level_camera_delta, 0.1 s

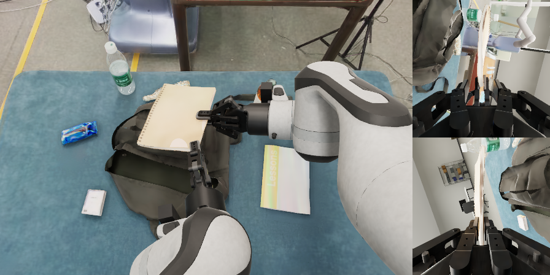R -4 597 302, -96 25 16, 19 93 -30, 9. L -20 567 196, -14 34 93, -19 -93 31, 40. Camera 876, 0 92 39, 100 0 0

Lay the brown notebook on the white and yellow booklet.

R500500500500500500492 L502489460500499499501
